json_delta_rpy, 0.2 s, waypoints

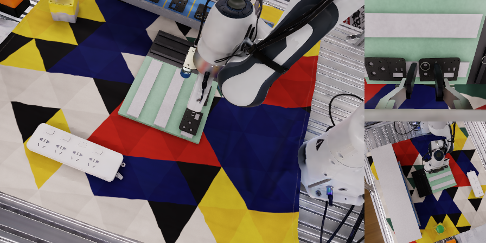R 375 -68 35, 0 0 -100, 1 -100 0, 26. Camera 399 423 743, -1 -49 -87, -94 -30 18

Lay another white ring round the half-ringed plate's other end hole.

{"arm": {"position": {"x": -5.2, "y": -18.3, "z": 13.2}}}
